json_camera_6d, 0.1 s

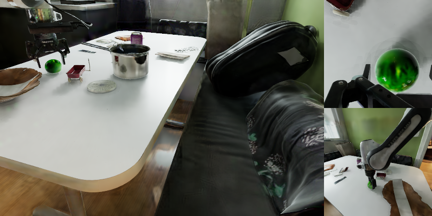R -456 -174 839, -4 87 50, -80 27 -53, 88. Camera 314, 3 -87 -50
{"arm": {"position": [-0.456, -0.174, 0.839], "rotation": [0.596, 0.419, -0.685, -0.802, 0.269, -0.534], "gripper": 0.088}}

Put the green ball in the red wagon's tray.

{"arm": {"position": [-0.455, -0.174, 0.842], "rotation": [0.595, 0.423, -0.684, -0.803, 0.270, -0.531], "gripper": 0.088}}
